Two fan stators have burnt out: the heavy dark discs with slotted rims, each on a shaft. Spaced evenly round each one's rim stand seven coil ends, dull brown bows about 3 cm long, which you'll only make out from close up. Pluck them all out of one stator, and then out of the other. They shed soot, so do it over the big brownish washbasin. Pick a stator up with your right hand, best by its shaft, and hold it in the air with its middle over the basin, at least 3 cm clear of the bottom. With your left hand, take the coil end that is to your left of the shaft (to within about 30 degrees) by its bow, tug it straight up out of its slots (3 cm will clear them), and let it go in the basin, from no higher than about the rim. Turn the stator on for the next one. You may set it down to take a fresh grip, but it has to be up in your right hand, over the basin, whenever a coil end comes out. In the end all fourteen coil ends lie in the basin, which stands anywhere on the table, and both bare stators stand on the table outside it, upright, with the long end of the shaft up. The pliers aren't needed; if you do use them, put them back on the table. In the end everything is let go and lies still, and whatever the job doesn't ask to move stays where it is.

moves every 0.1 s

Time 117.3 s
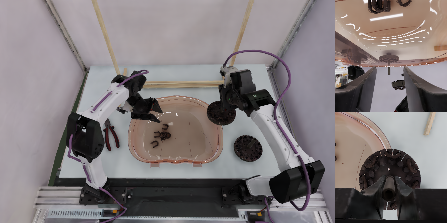C558 R549683376481575564597503526015 L484702369540591492521499598043

R477469507512522498490
R476479506511523499490
R476488506511524498490
R478496510510525497490
R478507512510525496490
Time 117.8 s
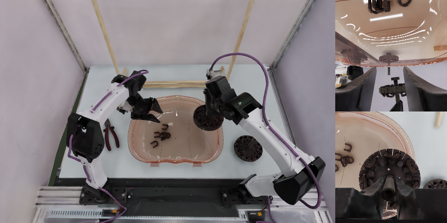C558 R535679367488574566599503514015 L484702369540591492521499598043

R479515515509526495490
R481518518510526495490
R483523517511527494490 L510501497
R485524516511526493490 L519502494
R488524516512525492490 L524503492
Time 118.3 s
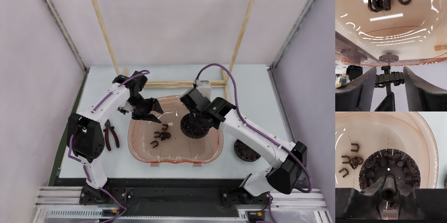C558 R522688363499576565600503498015 L486702368540591492522499598043

R497517518512522492490 L521503493
R503515520513520491490 L517504495
R509512521514519490490 L512505497
R511511521514518488490 L512506497
R511513520513516487490 L511506497
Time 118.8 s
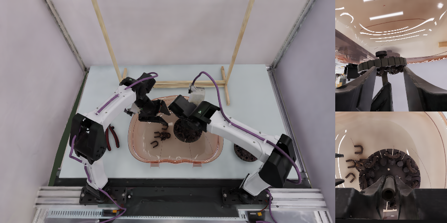C558 R517694362505577564599506485015 L493702366541591492522498598043

R512514519512514487490 L510507496
R513511518512512487490 L507507497
R514509518513511486490 L506507498
R515509518513511485490 L506507498
R516511518513511485490 L506507498
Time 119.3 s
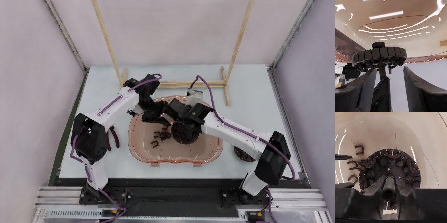C558 R514698361508577563598507479015 L496703365541591492522498598043

R516511518512510485490 L505507498
R518507519512509485490 L503506499
R520505519513508484490 L501505499
R521504519513508484490 L500505500
R521503519513507484490 L500505499
